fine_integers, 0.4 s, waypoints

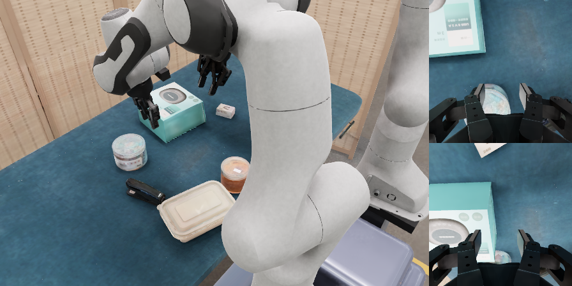R 555 -127 169, 10 37 -92, -98 17 -4, 47. L 573 98 156, -3 -14 -99, -98 19 0, 47. Camera -151 606 820, 51 -55 -66, -74 -68 0
55485,-12741,16867,-18121,21376,3159,4722,57277,9823,15606,19206,-23366,1366,4687

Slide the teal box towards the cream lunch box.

63459,-17182,15773,-18592,21187,3705,4844,66569,6418,15794,20508,-23282,441,4731
